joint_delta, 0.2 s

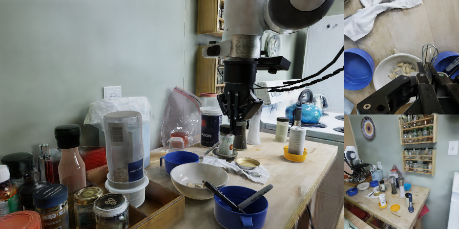R joints 21 -13 12 -148 3 136 -41, 361 231 165, 1 0 -100, -94 33 -1, 9. Camera 104 736 306, 67 -72 -19, -73 -68 1

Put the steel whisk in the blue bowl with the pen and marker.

R503491513491506496535492
